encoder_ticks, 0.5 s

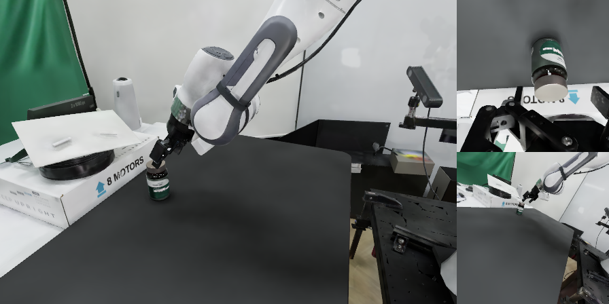R joints -7 33 0 -112 -2 176 2, 736 -94 140, 50 -7 -87, 14 99 0, 84. Camera 351 478 508, 29 -84 -46, -94 -33 0
1966,2426,2045,777,2024,4049,2073,84

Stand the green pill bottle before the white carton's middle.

1967,2363,2044,728,2024,4034,2073,84
